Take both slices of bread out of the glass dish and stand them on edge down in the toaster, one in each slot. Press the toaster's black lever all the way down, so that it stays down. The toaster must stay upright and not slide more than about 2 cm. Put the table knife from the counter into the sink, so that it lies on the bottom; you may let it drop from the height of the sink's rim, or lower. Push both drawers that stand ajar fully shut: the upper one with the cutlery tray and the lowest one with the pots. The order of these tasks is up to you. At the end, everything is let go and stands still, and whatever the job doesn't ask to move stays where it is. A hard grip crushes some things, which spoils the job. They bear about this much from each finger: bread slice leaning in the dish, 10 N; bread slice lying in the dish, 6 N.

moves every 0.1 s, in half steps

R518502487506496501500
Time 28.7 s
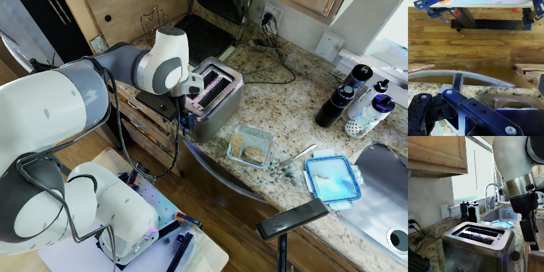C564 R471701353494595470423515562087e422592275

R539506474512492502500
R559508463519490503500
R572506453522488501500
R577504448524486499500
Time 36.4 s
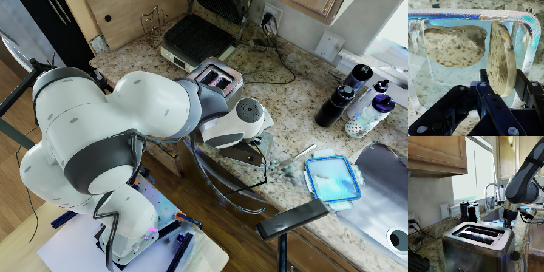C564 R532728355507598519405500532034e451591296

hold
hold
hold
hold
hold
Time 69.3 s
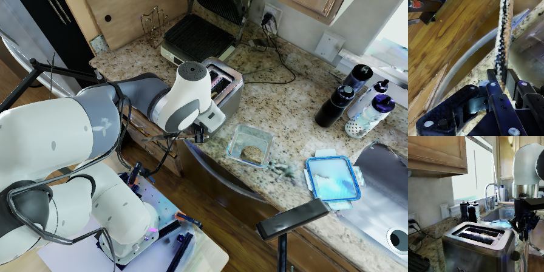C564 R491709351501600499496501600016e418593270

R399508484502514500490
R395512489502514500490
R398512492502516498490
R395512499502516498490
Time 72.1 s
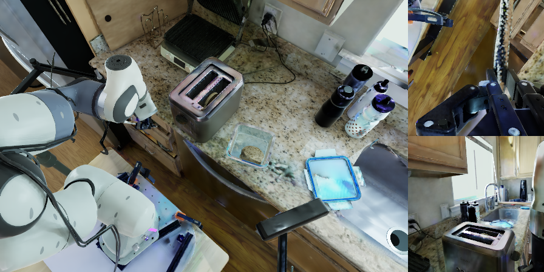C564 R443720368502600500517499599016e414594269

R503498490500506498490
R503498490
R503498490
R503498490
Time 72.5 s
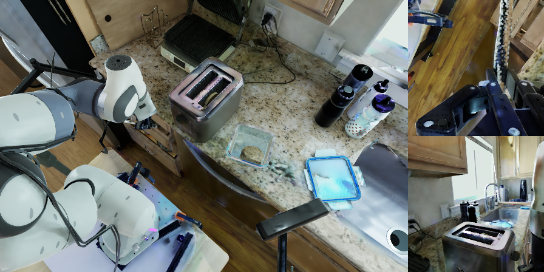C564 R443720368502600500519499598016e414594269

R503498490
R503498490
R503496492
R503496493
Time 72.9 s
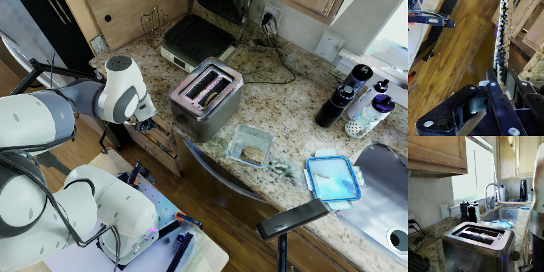C564 R443720367502600500519500598016e414594269

R501494496
R502496498
hold
hold
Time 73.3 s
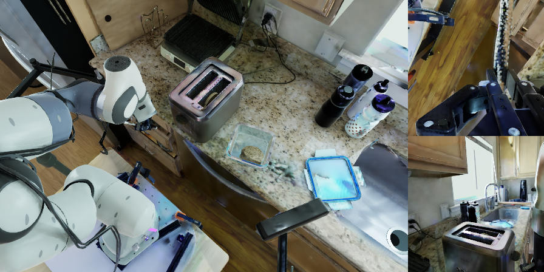C564 R444719367503600500519499598016e413595267

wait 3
R498504502e505496509
R499514506498500502490e512492525
R498530512497500505490e521484548
R495550521497498507490e535476578
R492574531495498509490e553470616
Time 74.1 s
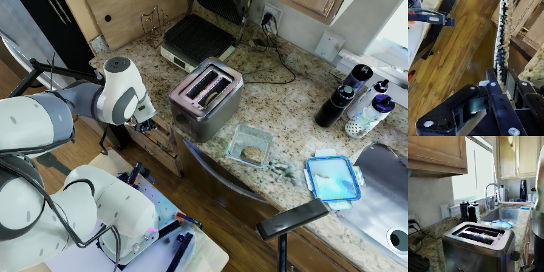C564 R443721367503600500518499598016e414594270

R487598538496498513490e572466651
R480618541494498517490e589470681
R470634545493500521490e608482703
R456642545494502527490e624498717
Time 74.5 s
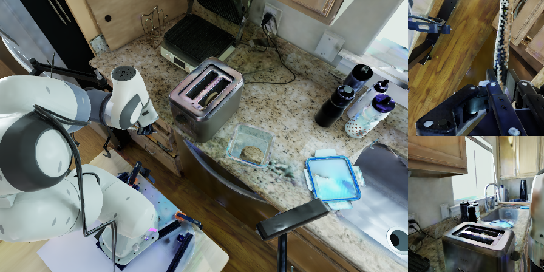C564 R441735370499600499517501599016e422591287

R442644549494502531490e639518721
R430646546497504535490e649542719
R417644542499506536490e655566710
R409638539501508538490e660588697
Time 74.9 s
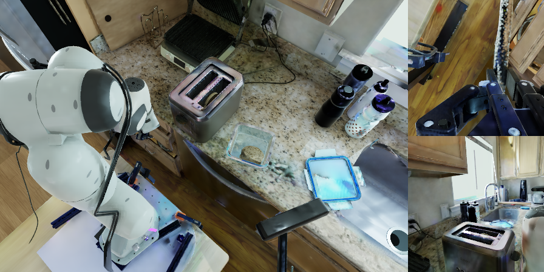C564 R432753373487599498517504598016e438594312

R400626539504512542490e663606677
R398614537506514542490e660620655
R398600535508516539490e651630634
R404584532507518537490e639632611
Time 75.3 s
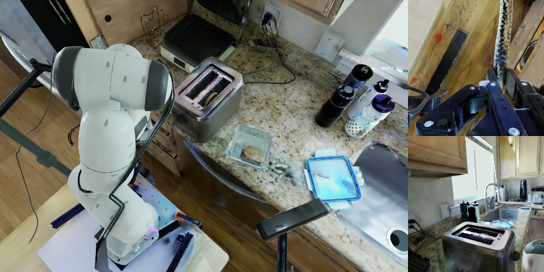C564 R420766375474597501522505598016e453605330

R411570531509518533490e624628589
R421554529507520531490e607618568
R435538525506520525490e586600550
R453526523505516520490e567578533
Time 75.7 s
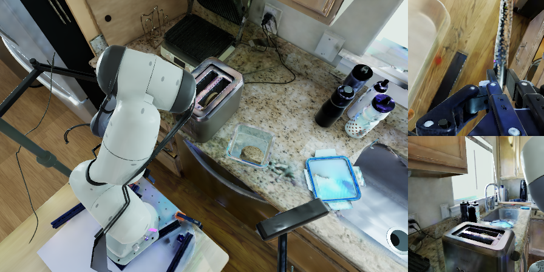C564 R409775377462592506528506596016e466619341

R469514521504512514490e549554519
R482508519503506510490
R490506516503504508490
R496506513503504508490
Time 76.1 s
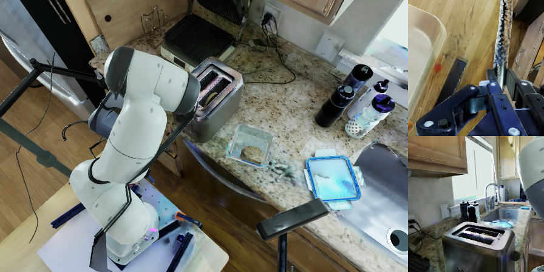C564 R406775378460591507530506595016e469622343

R495506509503504508490
R495506509503504508490
R495508507503504506490
R495508507
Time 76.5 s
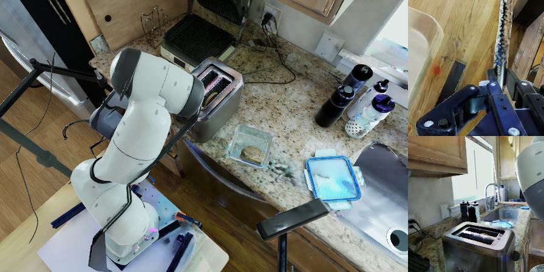C564 R407776379458590508531505595016e471624343

R494506503
R494502503
hold
hold
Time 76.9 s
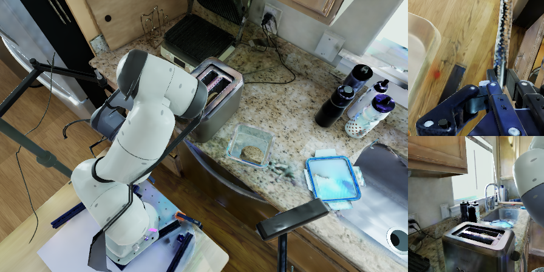C564 R405777379457590509532506595016e473627344

R504496497
R504498497
R504498497
R504498497
R504498497
R504498497
R504498497
R504500497e492492499
R504504497496502499490e490496503
R504512497492508499490e489502508
R502524500486516500490e488510516
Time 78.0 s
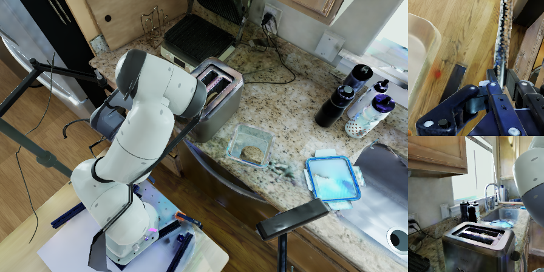C564 R406777379457590509533507594016e472626344

R498534502480522503490e487522524
R493546505475528506490e486534532
R485558506471534508490e487546538
R477570505467538511490e490562546
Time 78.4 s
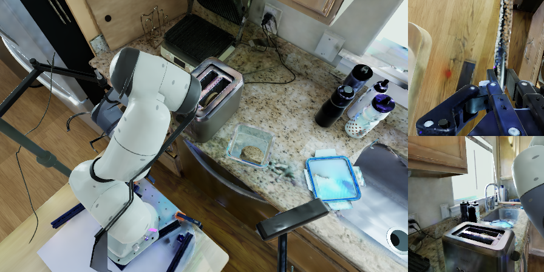C564 R407780379459591505544515589016e469627347

R470584500464544513490e492578554
R463596495458552514490e490592558
R456604492456558514490e484600561
R450610489454562515490e477608562
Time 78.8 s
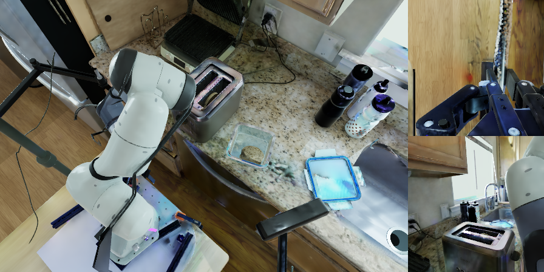C564 R403791377456590498564534569016e465635354

R445614486451564513490e468612561
R441618484451564513490e462616558
R441622482451568511490e455618555
R439626481453572509490e449622550
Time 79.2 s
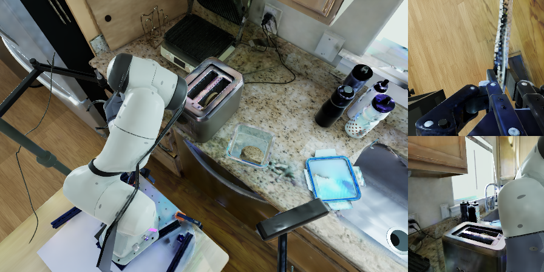C564 R396803375450586492579549536016e458647361

R439630481455574509490e442624545
R439634484456574506490e437628539
R443638486458572506490e434628532
R450640489462574503490e431628524
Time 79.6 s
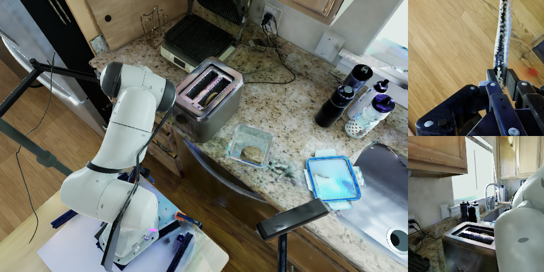C564 R387818373445583494583555496016e447660366

R454642492466574501490e430628516
R456642488468572501490e426628509
R462644491471568498490e425628501
R473644498475568497490e426624492
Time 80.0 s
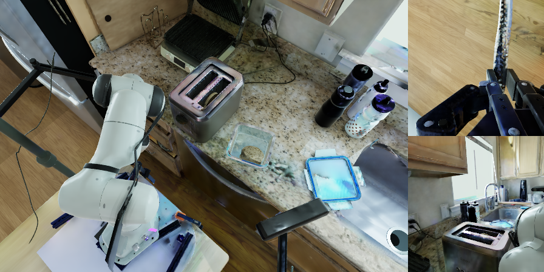C564 R379831374444583502577553464016e438672368

R484640504481566497490e429618486
R493636509485562496490e433614481
R501630510489558495490e438608477
R508624511491554495490e443604472
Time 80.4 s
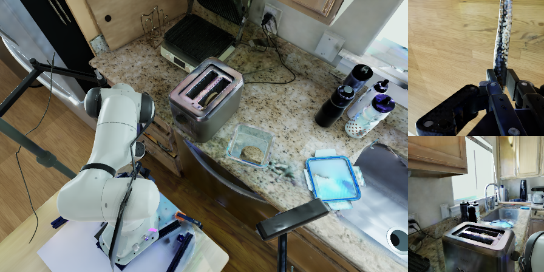C564 R374847378448584515559549436016e426685366

R514616510495550495490e449598469
R518608510497544496490e455592466
R521600507499540496490e461586465
R525592505500534498490e467578466
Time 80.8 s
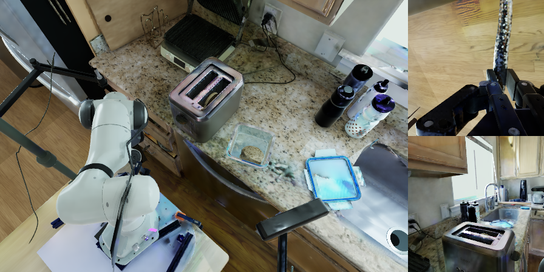C564 R373857383454584527545549425016e419694363

R527582502500530498490e473572467
R528574498500524498490e478564471
R527564492500520498490e484554474
R528554486498514498490e491546479
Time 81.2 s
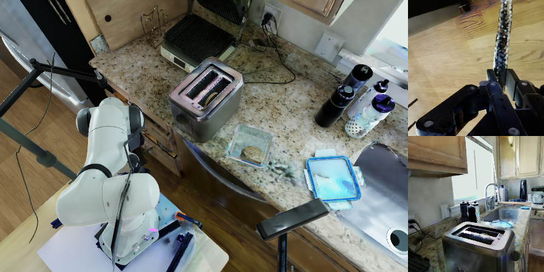C564 R373863386458584534536550421016e415699360

R530546482498508498490e498538484
R531540477496506499490
R531538477
R531538473
